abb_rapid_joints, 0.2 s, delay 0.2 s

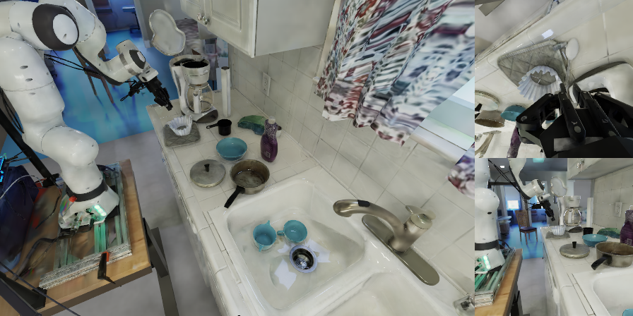R joints 41 4 10 -130 -38 132 105, 398 362 117, 37 -23 -90, 45 89 -4, 17. Camera 276 -752 739, 31 66 -68, 91 -42 0
MoveAbsJ [41.1,4.4,10.0,-130.5,-38.1,132.4,104.8], vmax, fine, tool0;
g_MoveTo 16.5;

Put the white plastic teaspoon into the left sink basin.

MoveAbsJ [42.0,11.9,9.6,-128.9,-45.4,136.5,115.5], vmax, fine, tool0;
